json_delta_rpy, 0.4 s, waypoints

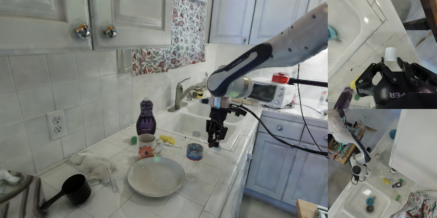R 508 -265 70, 2 21 -98, -66 74 14, 50. Camera 384 535 509, 40 -85 -34, -90 -44 3

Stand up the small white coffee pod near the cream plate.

{"arm": {"position": {"x": -6.7, "y": -1.5, "z": 9.3}, "rotation": {"roll": 12.7, "pitch": -17.7, "yaw": -1.0}, "grip": 0.12}}
